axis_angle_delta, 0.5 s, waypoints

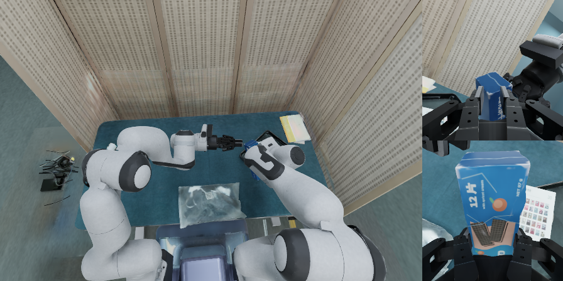R 436 -290 220, 43 24 -87, 48 -88 0, 48. L 495 -201 280, -8 -100 3, -87 9 48, 24. Camera -80 -40 1192, 55 -2 -84, -4 -100 0

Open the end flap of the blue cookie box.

right position: 0.0 0.0 0.0; gripper: 4.7
left position: 0.9 -1.0 -0.8; rotation: -0.55 0.79 -0.28 1.4; gripper: 2.4
